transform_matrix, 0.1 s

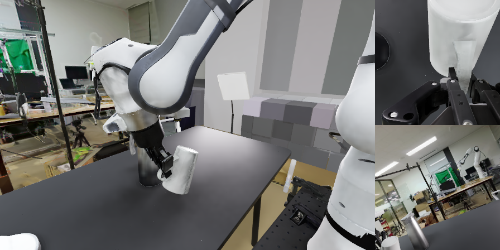R 399 173 151, 0 -34 -94, -100 7 -2, 17. Camera 20 426 430, 71 -63 -30, -66 -75 0
matrix: -0.072 -0.997 -0.001 0.399 -0.938 0.068 -0.340 0.173 0.339 -0.024 -0.940 0.151; gripper: 0.017

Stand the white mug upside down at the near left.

matrix: -0.007 -1.000 0.003 0.393 -0.893 0.005 -0.450 0.232 0.450 -0.006 -0.893 0.133; gripper: 0.000
